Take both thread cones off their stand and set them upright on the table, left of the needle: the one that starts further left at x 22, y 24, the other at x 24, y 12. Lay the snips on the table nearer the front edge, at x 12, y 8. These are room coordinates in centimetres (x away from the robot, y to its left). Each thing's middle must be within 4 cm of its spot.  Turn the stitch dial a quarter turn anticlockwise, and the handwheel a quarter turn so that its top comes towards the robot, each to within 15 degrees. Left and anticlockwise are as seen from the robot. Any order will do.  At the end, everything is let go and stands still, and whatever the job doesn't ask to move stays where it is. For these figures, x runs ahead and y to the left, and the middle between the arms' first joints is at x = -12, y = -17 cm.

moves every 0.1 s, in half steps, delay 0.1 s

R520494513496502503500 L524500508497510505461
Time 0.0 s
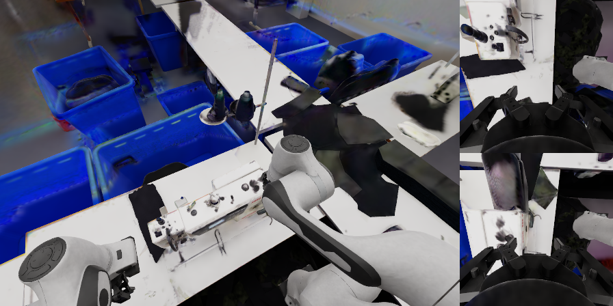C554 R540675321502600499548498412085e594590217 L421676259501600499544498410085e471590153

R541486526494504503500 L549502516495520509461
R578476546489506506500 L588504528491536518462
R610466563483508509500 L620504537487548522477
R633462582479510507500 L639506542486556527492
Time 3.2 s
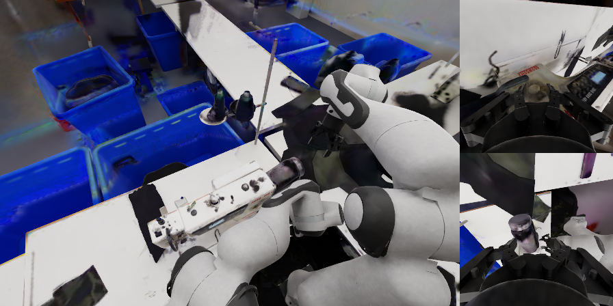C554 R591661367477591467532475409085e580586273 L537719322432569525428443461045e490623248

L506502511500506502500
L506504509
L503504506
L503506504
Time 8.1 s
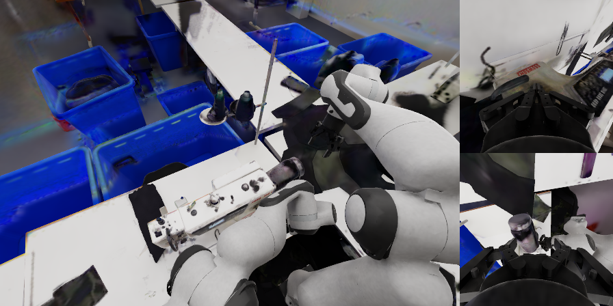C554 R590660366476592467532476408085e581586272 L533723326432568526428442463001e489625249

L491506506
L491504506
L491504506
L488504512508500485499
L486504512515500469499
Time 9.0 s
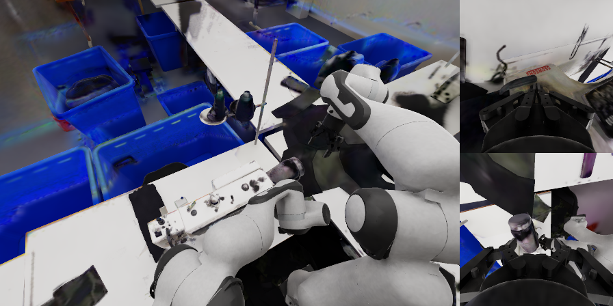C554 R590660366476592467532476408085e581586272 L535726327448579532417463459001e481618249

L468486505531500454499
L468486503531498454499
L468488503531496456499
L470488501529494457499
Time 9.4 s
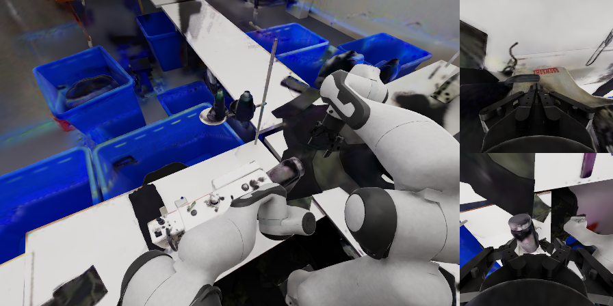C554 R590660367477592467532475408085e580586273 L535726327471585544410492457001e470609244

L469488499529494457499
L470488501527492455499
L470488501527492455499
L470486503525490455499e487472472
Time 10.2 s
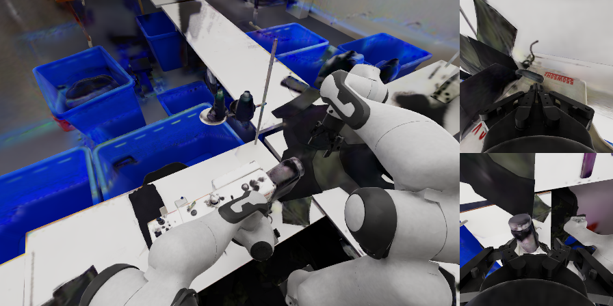C554 R590660367477592467532475408085e580586273 L534726327515575565420548464001e461603240

L475482520527486453499
L478482526526486451499
L481484531528486449499
L483486535530486448499
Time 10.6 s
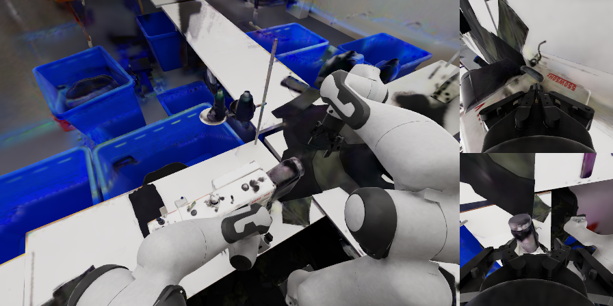C554 R590660367477592467532475408085e580586273 L532726326531562572434568469001e454604241

L485486535524486462499e352578548
L484486537516486473499e375570541
L485486543511488482499e419552527
L487488547510490488499e472526515
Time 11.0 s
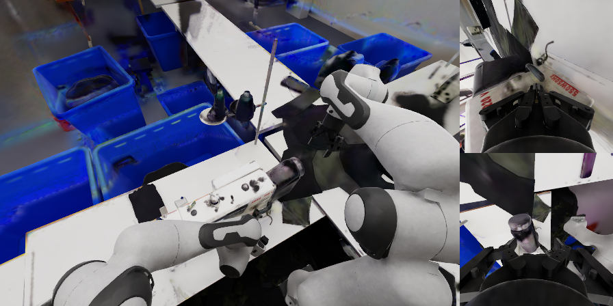C554 R590660367477592467532475409085e580586273 L532725325539552576446580473001e438611246

L500500500500500500499
L500500500500500500499
hold
L503494504
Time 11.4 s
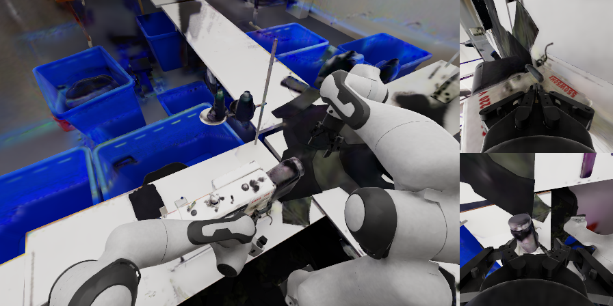C554 R590660367477591467532475409085e580586273 L531726325541553575447580473001e431616248

L505494505
L505492507e512492498
L505494507e512492498
L503494508
L503494508
L503494508
L505494505
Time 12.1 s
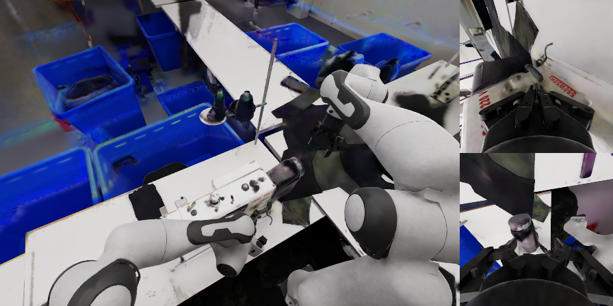C554 R590660367477591467532475409085e580586273 L531726325541552575447580473001e431616248

L505496503
L504496501
hold
L496498503
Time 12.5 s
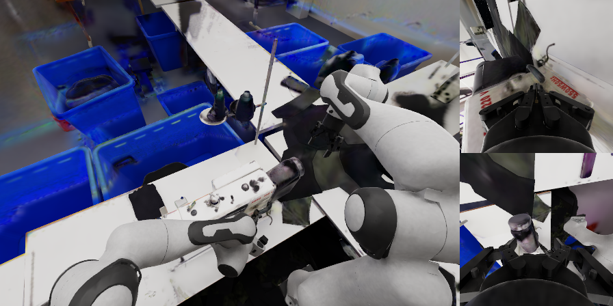C554 R590660367477592467532475409085e580586273 L532726325541552575448581472001e431616248

L494500503
L492500503
L494500501
hold
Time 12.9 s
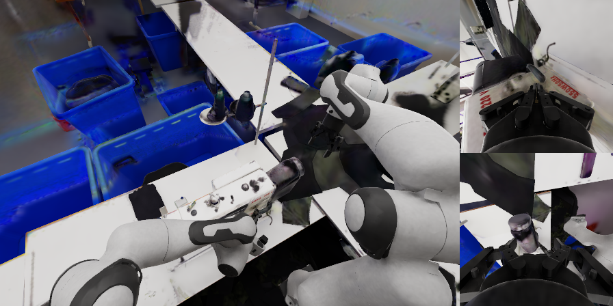C554 R590660367477592467532475409085e580586273 L532726325540552576448581472001e432615248

hold
hold
hold
hold
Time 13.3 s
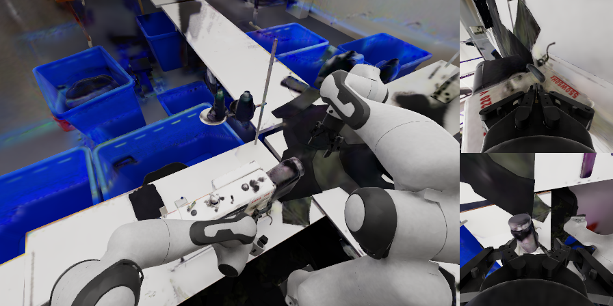C554 R590660367477592467532475409085e580586273 L532726325540552576448581473001e433615247

hold
L499496492500500500540
L500494486500500500540
L501492482500500500540
L501492482500500500535e477506496
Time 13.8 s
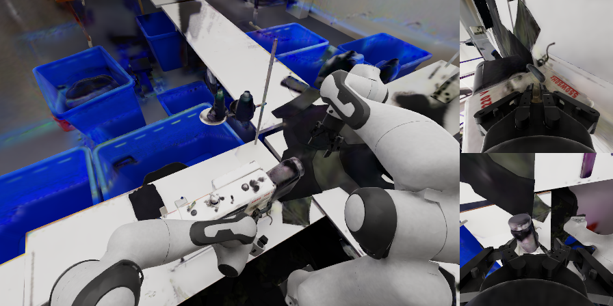C554 R590660367477592467532475409085e580586273 L532726325540552576448581473020e433614247

L500488476500500500523e468506493
L495486472500500500511
L492490475
L491496481
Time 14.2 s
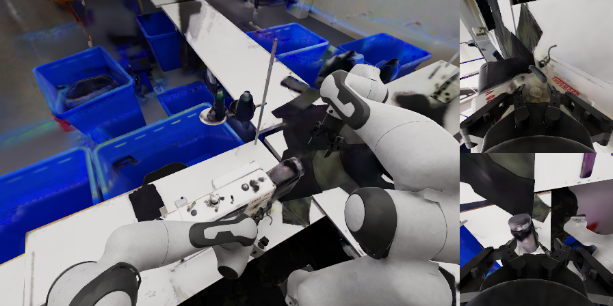C554 R590660367477592467532475409085e580586273 L532723323542551575449582473050e432614246

L492500485
L494500489
L496500490
L496498490
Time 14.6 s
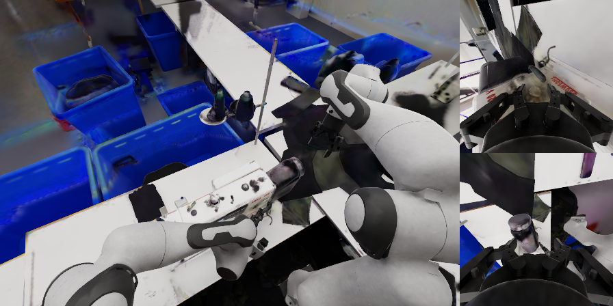C554 R590660367477592467532475409085e580586273 L532723322542551575449581473050e431613246

L495500493
L497502494
L498504498
L502504500
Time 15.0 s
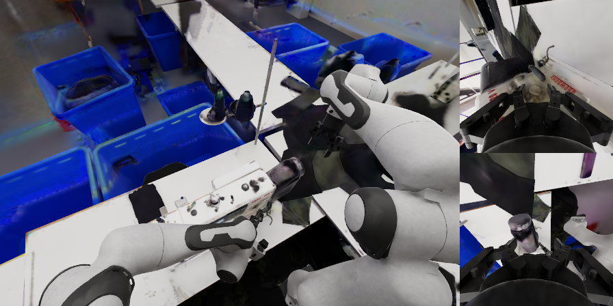C554 R590660367477592467532475409085e580586273 L531723321540551576447581473050e430613245

L504504501
L506504501
L506504501
L504504501
L504504501
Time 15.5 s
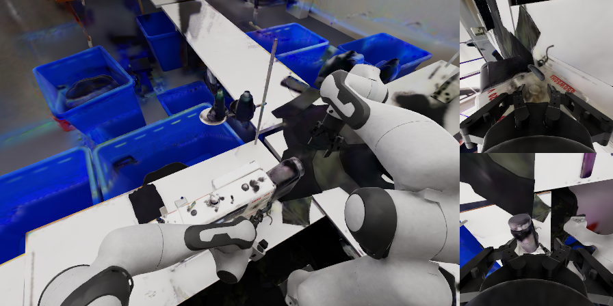C554 R590660367477592467532475409085e580586273 L531723321540551576447581473050e429613245

L505504503
L503502504
L501500504
L501498506
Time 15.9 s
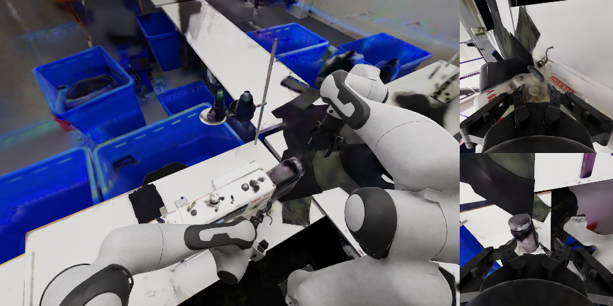C554 R590660367477592467532475409085e580586273 L531723321540552576448581473050e429614245

L499498506
L499498506
L500498502
hold
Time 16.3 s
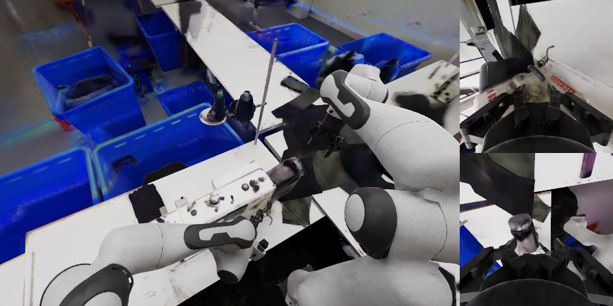C554 R590660367477592467532475409085e580586273 L531723321540551576448581473050e429614246

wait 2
L502494498494498515494
L501488496491496530494
L506480497487496545495
L510466498488496553500
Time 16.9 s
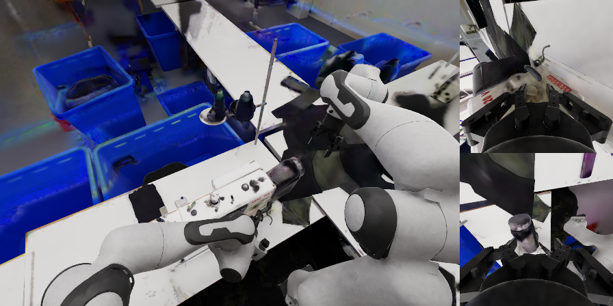C554 R590660367477592467532475409085e580586273 L531725321534558573442575467044e431613245

L511458504489498557500
L510450509489500557500
L506448513489502557500
L503452516487502555500
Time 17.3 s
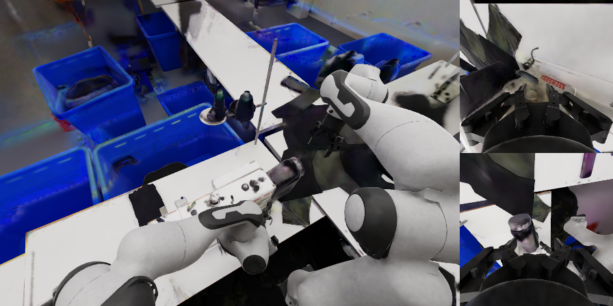C554 R590660367477592467532475409085e580586273 L533725320515575564425551459044e444606243

L501462516485502555500
L498470514485500555500
L502476514483500556500
L506480513483498556500
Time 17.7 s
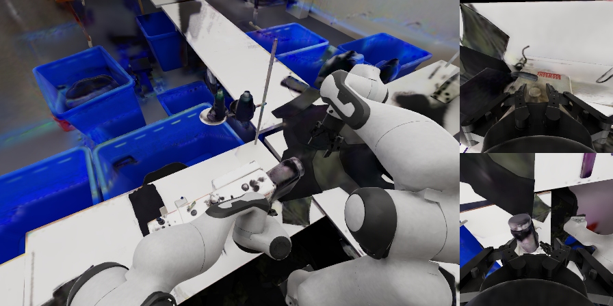C554 R590660367477592467532475409085e580586273 L533721321494584554413522456044e454603241

L512484514481498556500
L518490513480498554500
L523496515478498552500
L523498517476498553500
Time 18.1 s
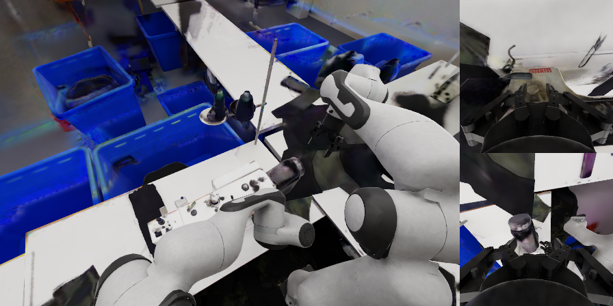C554 R590660367477592467532475409085e580586273 L533720321469584545410490457044e462607244

L523498518476496553500
L524496520478496552500e612578530
L524492520481494548500e613576520
L524486520485494545500
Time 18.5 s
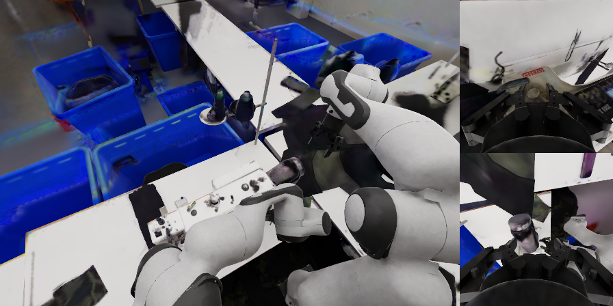C554 R590660367477592467532475409085e580586273 L534722321447578533417459462044e473617250

L521478519495494529500
L519472519500494514500
L515466518507494505500
L507458517508494501500
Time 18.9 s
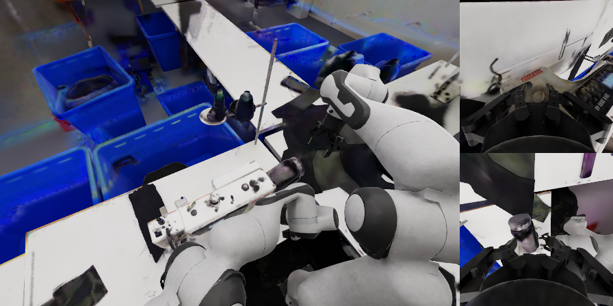C554 R590660367477592467532475409085e580586273 L536725321435572526424444467044e484626252

L505454515510494500500
L506456511512494500500
L507460507511496502500
L506468501509498503500
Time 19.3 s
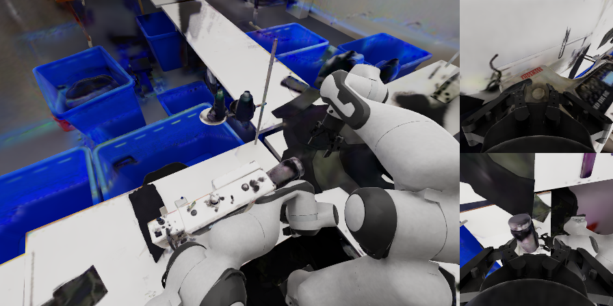C554 R590660367477592467532475409085e580586273 L536723323435572526425444465044e484626252

L504478497508498501500
L500490498506498501500
L494498499
L492506499
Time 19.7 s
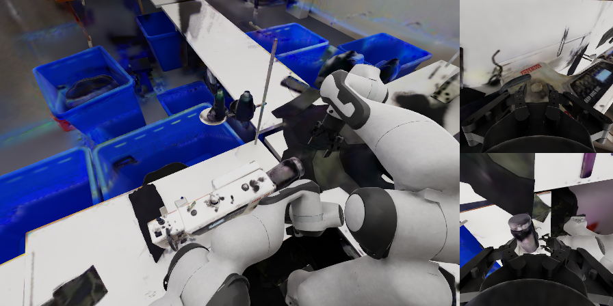C554 R590660367477592467532475409085e580586273 L538719324434570528425445463044e486625251

L491508497
L495506497
L499506496
L501504496
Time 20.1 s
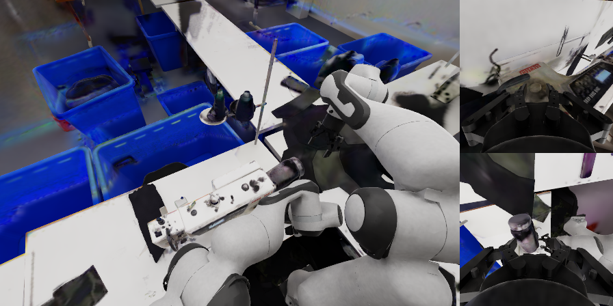C554 R590660367477592467532475409085e580586273 L537720324434570528426445462044e486625251

L502502498
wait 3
L495504507498502500500
L488510512
L482514515496502503500
L481518517
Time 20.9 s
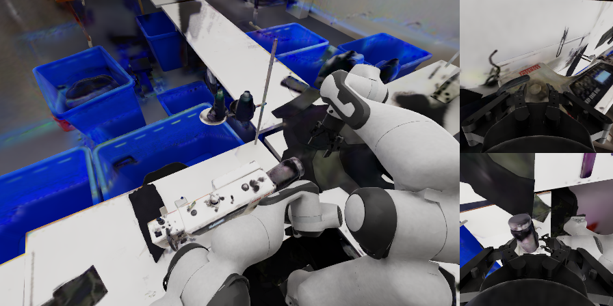C554 R590660367477592467532475409085e580586273 L536720323433569527426444462044e486625251

L483520519497502505500
L485522519497504505500
L493520517496504503500
L494520515496504503500
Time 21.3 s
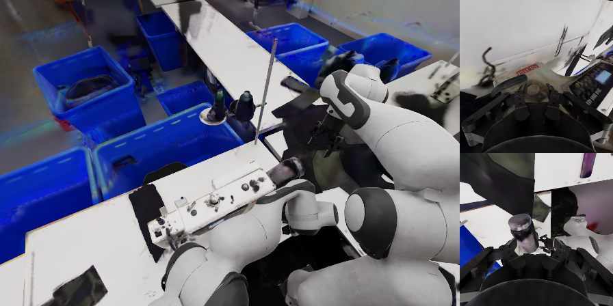C554 R590660367477592467532475409085e580586273 L533721324432569526427443461044e485625251

L494522515496506503500
L496522515496506501500
L498520514496506501500
L501518516496506501500
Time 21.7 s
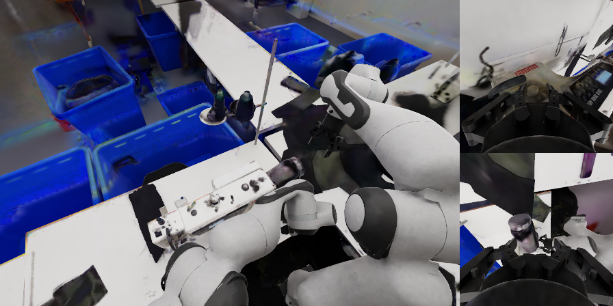C554 R590660367477592467532475409085e580586273 L532722324432568526428443461044e485625251

L501516516496506501500
L503516516496506501500
L502516514498506500500
L502514514
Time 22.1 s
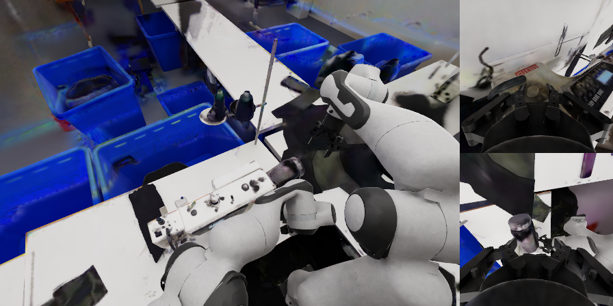C554 R590660367477592467532475409085e580586273 L532723325432569526427443462044e485625252

L502512512
L504506510
L503502508
L503502506
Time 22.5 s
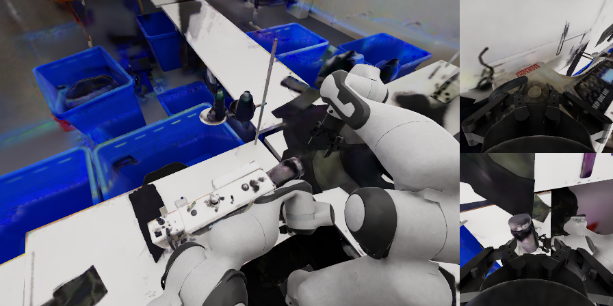C554 R590660367477592467532475409085e580586273 L532724326432569527427442464044e484626252

L503502506
L503502504
L503502504
L503502504
hold
L502500498
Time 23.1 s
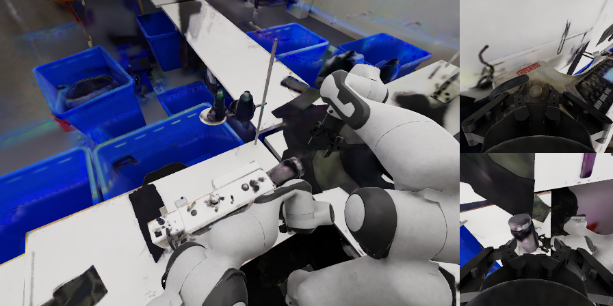C554 R590660367477592467532475409085e580586273 L532724327433569527427443463044e485627252

L501500496
L501500496
L501500496
L502500498
L500500500
L498500502
L497500505498500500460
L495500507498500500460
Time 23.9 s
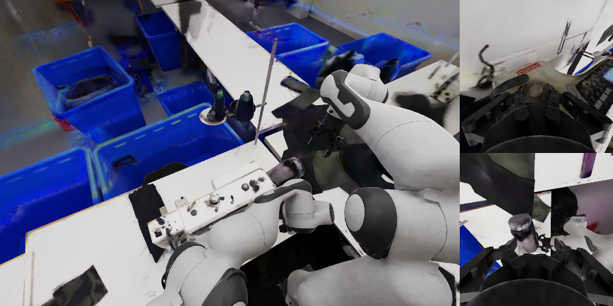C554 R590660367477592467532475409085e580586273 L532724327433569527427443463043e485627253

L495500507498500500460
L493500509500498502469
L493500509500498502469
L493500509500498502469
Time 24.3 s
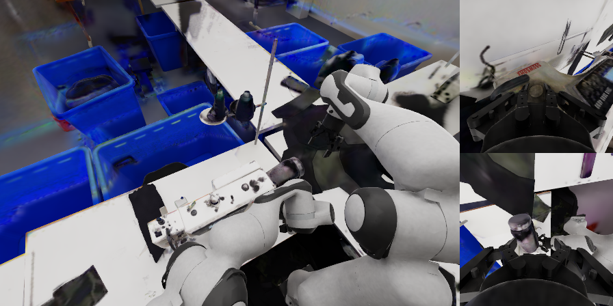C554 R590660367477591467532475409085e580586273 L532724327433569527427443464031e484627253

L493500509
L493500509
L493500509
L493500509
L493500509
L491500510
L492500511
L490500512
L490500514
L490500514
L490500516
L488500516
L488500516
L488500516
L489500518
L489500518
L489500518508498487490
L489500518516498471490
L487500518523498456490
L487500518529500445490
L487500518535500440490
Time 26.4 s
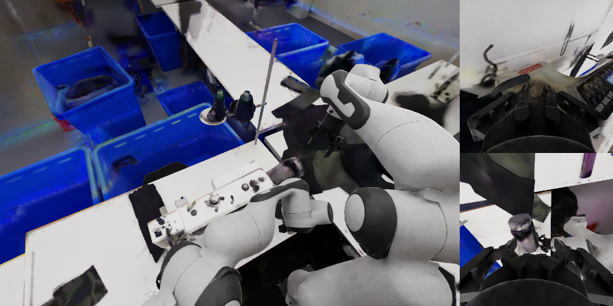C554 R590660367477591467532475409085e580586273 L532724327441575529421453460031e479623252

L488500516537502439490
L488500516539502441490
L490500514539502443490
L490500514537500443490
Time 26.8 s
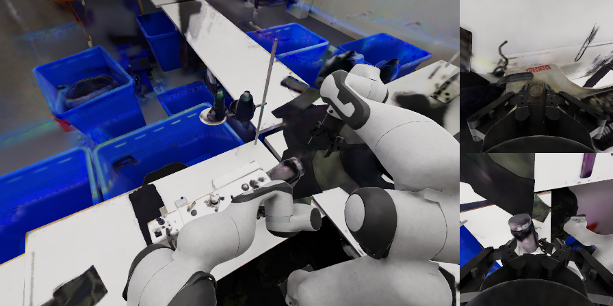C554 R590660367477591467532475409085e580586273 L532724327460583539413478456031e468614249

L490500514533500442490
L492500511531500442490e457456462
L492500511529500443490e466464467
L492500511529500445490
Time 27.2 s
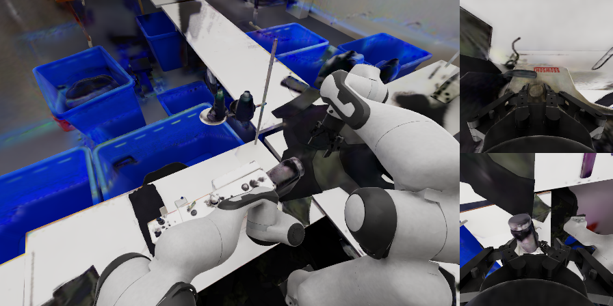C554 R590660367477591467532475409085e580586273 L532724327485583554411513455031e460606244

L493500509527500445490
L493500509526500447490
L493500509524500447490
L494498511522498448490
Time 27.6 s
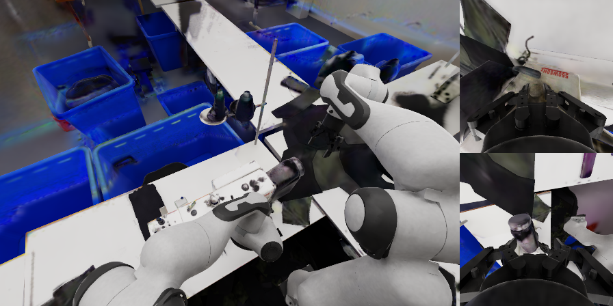C554 R590660367477591467532475409085e580586273 L532724327507574567419543461030e455603241

L492498511522498448490
L492498513522496450490
L490498516522494448490
L491498520522492448490
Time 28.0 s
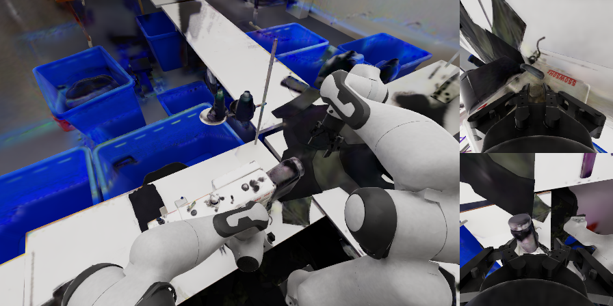C554 R590660367477591467532475409085e580586273 L532724326525563573429564469030e450605242

L489498522524490446490
L489498522518490461490
L489498522512490474490e420556529
L488498524505490483490e450538518
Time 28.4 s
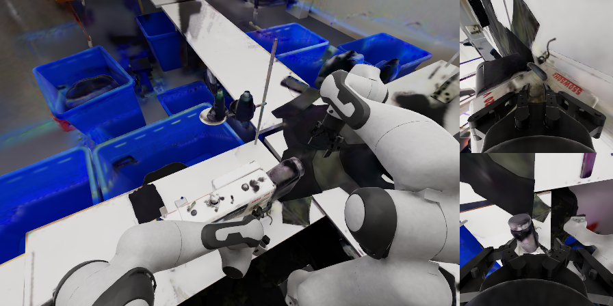C554 R590660367477591467532475409085e580586273 L532724326537549579446581476030e439611246

L486498527505492491490e479518509
L500500500500500500490
hold
L500500498
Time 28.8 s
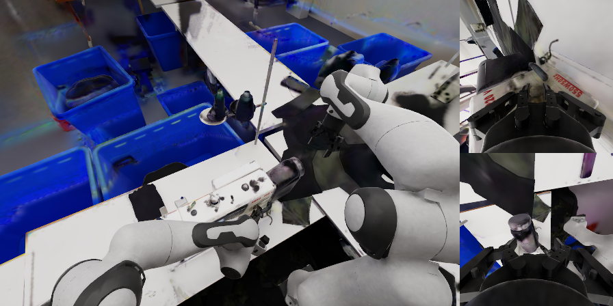C554 R590660367477591467532475409085e580586273 L532724326538548579448581475030e434614247

L497500496
L497500494
L497500494
L497500494
L497500494
L497500494
L497500494
L497500494
L497500494
L497500494
L497500494
L497500494500498498515
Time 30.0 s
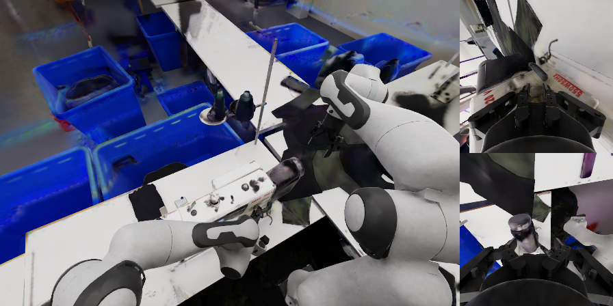C554 R590660367477591467532475409085e580586273 L532724326538549579447581476029e434614247

L497500494500498498515
L497500494500498498515
L497500492500498498508
R502514510487508508500 L490492475
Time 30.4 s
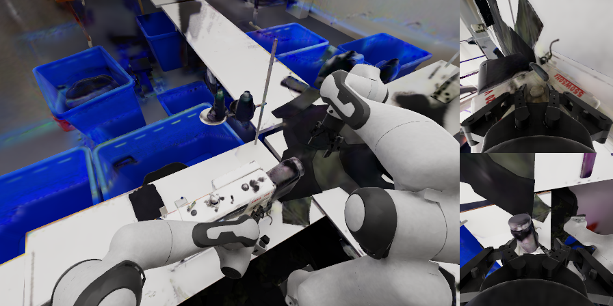C554 R590660367477591467532475409085e580586274 L533723327539548579447582476044e433614247

R504528522474516516500 L483486456
R510546539461526523500 L484476426495500507500e484456454
R520562558451530524500 L482468402490500514500e502430435
R526576571445530525500 L455476384483502533500
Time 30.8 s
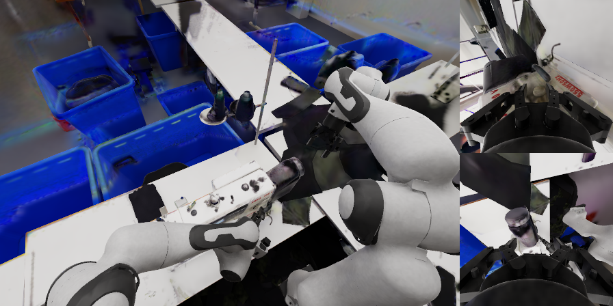C554 R588661366463584460528469409085e580589281 L534721322540548578449582475044e432612245

R526580575441530524500 L425486374477506548500
R524580575439530524500 L388504383473508561500
R522574571441530524500 L362516397472508567500
R521568569441530526500 L346524412473506571500
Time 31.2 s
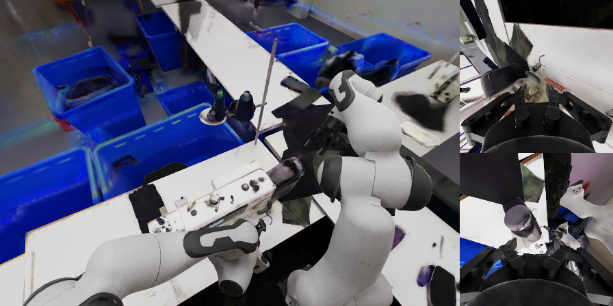C554 R590671374442563447521449417085e584605304 L529719307535564568435569468044e433603235

R521562566443528525500 L343526420473506571500
R520562560443528525500 L347536432473506569500
R517564554443526525500 L355544441472506567500
R507572541446526527500 L376564457474506563500
